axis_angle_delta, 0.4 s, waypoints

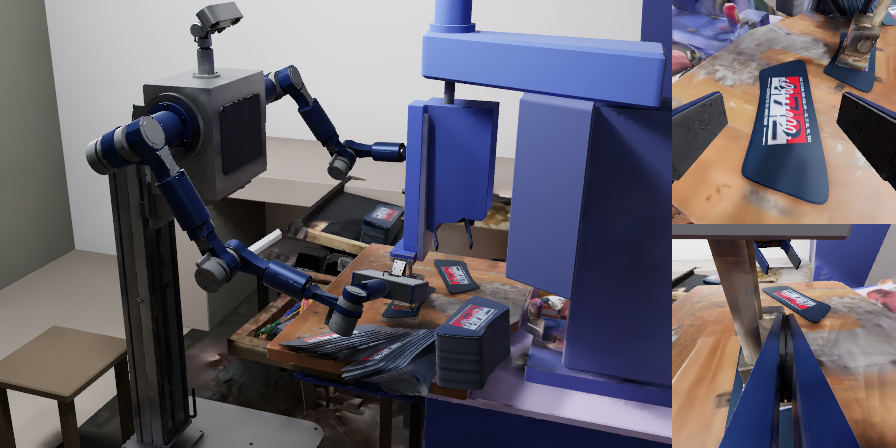R 531 -1 73, 16 95 -27, 99 -17 0, 0. L 573 281 71, 35 -77 -52, -91 -41 -1, 86. Camera 949 -1676 846, -32 88 -34, 94 34 0

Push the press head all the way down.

right position: 0.0 0.0 0.8; rotation: -0.96 0.28 0.05 0.7
left position: -0.1 -0.3 -0.3; rotation: 0.22 0.37 -0.90 0.8; gripper: 8.6
